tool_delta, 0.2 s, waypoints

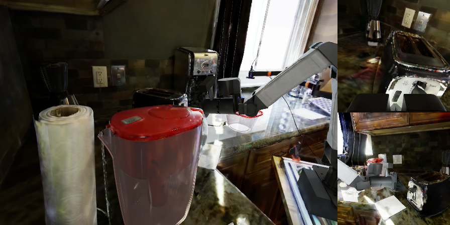R 85 279 686, -83 21 52, 48 -20 85, 0. Camera 401, 1 37 93, 100 -4 0

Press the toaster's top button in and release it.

R496503511499498500500
